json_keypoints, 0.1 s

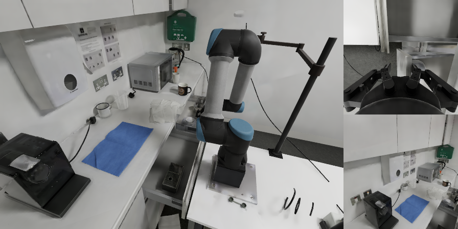R 224 -370 -73, 23 1 -97, 97 0 23, 60. Camera 112 657 707, 27 -77 -58, -94 -33 0
{"arm": {"points": [196.3, -371.0, 43.2, 185.5, -370.2, -82.8, 263.2, -370.3, -64.1]}}

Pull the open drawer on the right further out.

{"arm": {"points": [175.7, -371.4, 44.4, 164.6, -371.0, -81.6, 242.4, -371.0, -63.1]}}
